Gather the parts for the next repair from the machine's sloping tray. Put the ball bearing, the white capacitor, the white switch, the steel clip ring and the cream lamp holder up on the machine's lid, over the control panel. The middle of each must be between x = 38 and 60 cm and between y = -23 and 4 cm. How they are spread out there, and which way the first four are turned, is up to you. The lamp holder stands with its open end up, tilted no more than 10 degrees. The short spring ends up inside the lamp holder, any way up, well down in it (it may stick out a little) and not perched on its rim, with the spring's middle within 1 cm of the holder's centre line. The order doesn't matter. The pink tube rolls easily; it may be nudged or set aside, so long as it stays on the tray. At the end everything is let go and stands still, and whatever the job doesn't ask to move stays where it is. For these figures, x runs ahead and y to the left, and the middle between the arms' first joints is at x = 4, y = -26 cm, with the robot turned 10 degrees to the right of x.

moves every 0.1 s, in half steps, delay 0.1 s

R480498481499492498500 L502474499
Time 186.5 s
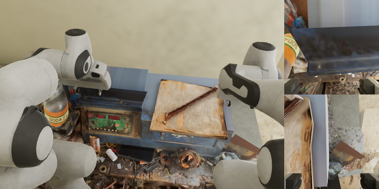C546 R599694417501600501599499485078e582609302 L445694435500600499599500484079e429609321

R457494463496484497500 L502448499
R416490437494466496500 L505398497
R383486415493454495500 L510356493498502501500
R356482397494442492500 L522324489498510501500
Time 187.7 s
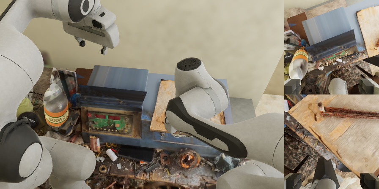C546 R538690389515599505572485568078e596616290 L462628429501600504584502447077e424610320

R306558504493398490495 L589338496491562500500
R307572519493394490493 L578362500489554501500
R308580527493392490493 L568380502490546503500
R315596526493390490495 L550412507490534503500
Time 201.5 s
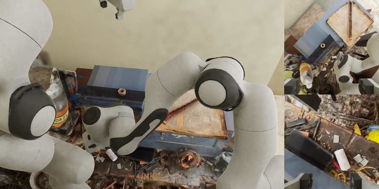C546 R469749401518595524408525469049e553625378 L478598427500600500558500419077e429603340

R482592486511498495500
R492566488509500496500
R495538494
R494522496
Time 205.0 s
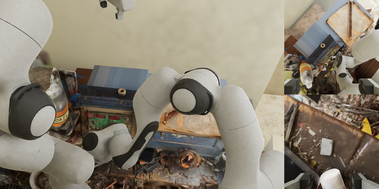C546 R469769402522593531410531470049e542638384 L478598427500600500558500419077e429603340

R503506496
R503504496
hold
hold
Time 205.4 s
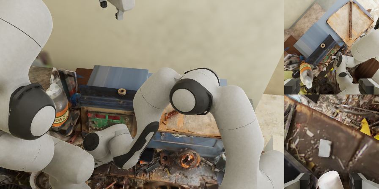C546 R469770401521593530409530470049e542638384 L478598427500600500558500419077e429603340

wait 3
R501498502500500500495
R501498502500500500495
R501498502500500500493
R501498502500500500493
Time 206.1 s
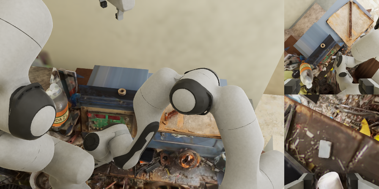C546 R469770401521593530409530470041e542638385 L478598427500600500558500419077e429603340

R501498502500500500495
R501498502500500500493
R501498502500500500493
R501498502500500500493
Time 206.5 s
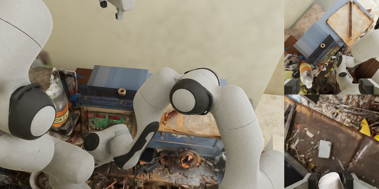C546 R469770401521593530409530470031e542638384 L478598427500600500558500419077e429603340

R500498500500500500495
R500498500500500500495
R500498500500500500506
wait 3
R505478496
R508456489
R507420483495496503500
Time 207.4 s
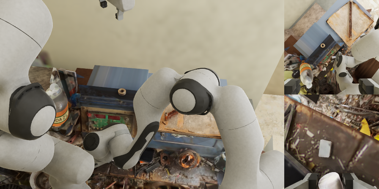C546 R469770401520593530409529470031e542637384 L478598427500600500558500419077e429603340

R503392474487492506500
R502354468476482510500
R503328465467474514500
R522312480465472515500
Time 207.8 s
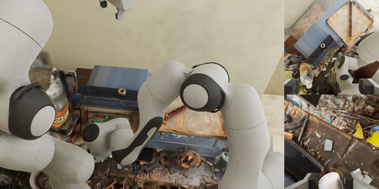C546 R466752398514597521410521463031e551627379 L478598427500600500558500419077e429603340

R538308497469472515500
R565322528480476510500
R582336549491480504500
R594350565498484501500
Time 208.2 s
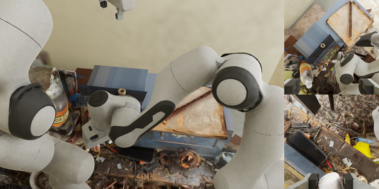C546 R471723401503600508413507451031e566613367 L478598427500600500558500419077e429603340

R598354572504486498500
R590370587508494494500
R579384597513500489500
R569418600514512484500
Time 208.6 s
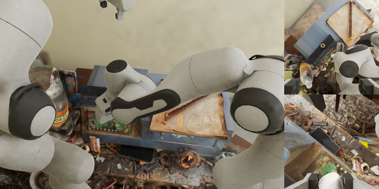C546 R484704416503599511414508449031e571605348 L478598427500600500558500419077e429603340

R561444602510524484500
R548480588505526487500
R534508575501526488500
R520528537496518495500
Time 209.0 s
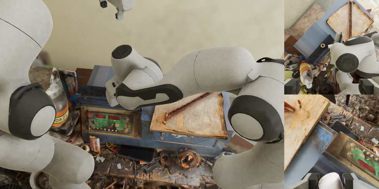C546 R495698430514597519410521461031e571605346 L478598427500600500558500419077e429603340

R511540508491510500500
R502534495492506502500
R496524493
R491514495
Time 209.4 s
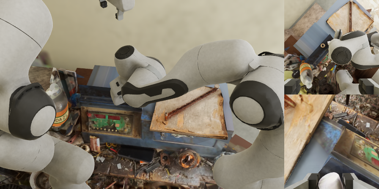C546 R497703432516597516408520465031e573606353 L478598427500600500558500419077e429603340

R486506498
R482504500
R480502501
R480502501
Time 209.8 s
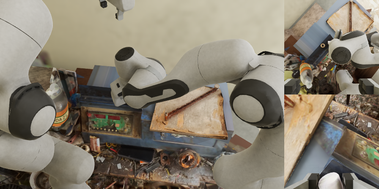C546 R498704432517597516408521466031e574606354 L478598427500600500558500419077e429603340

R480500501
R480498501
R480498501
R480496501
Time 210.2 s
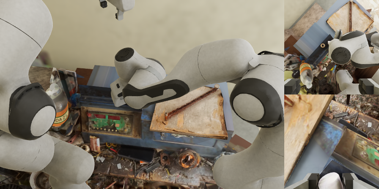C546 R497705432516597516408521466031e574606355 L478598427500600500558500419077e429603340

R483498502
R489498501
R496500502
hold
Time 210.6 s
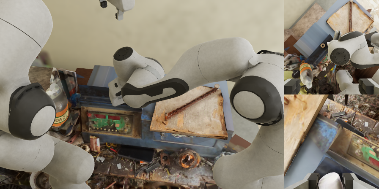C546 R495704432514598515408519465031e574606357 L478598427500600500558500419077e429603340

hold
hold
R503498496
R501498497
R502498499
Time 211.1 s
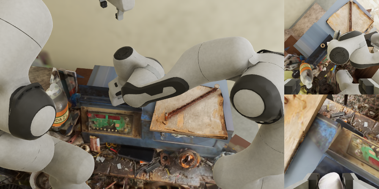C546 R495705432514598515408519465031e575607357 L478598427500600500558500419077e429603340

hold
hold
hold
R502498499500500500517
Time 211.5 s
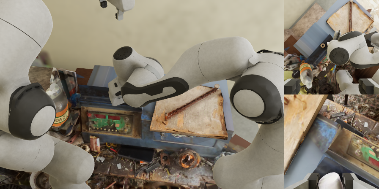C546 R495704432515598515408519465031e575607357 L478598427500600500558500419077e429603340

R502498499500500500517
R502498499500500500511
hold
hold
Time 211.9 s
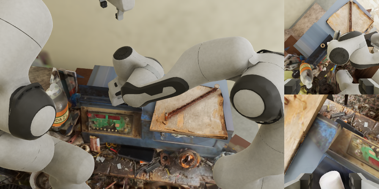C546 R495704432515598515408519465047e574607357 L478598427500600500558500419077e429603340

hold
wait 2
R496480502
R488462503
R472450494496498502500
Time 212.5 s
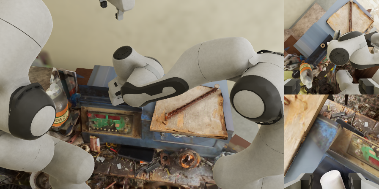C546 R495703433515598515408520466047e574606356 L478598427500600500558500419077e429603340

R459448480494496505500
R425468452486496513500
R398488432480496519500
R375526417477502522518
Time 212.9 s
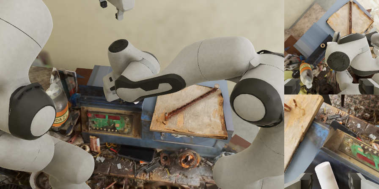C546 R487696428511599512408515465047e573607357 L478598427500600500558500419077e429603340

R358558409475510526518
R358600414478520524511
R362630427482528522500
R365652442486532518500
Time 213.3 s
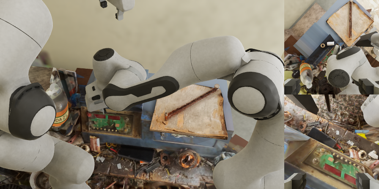C546 R468704414502600505404504471066e569611366 L478598427500600500558500419077e429603340

R361660448488536517500
R354660460491536513500
R349656469492536511500
R345652484492536506500
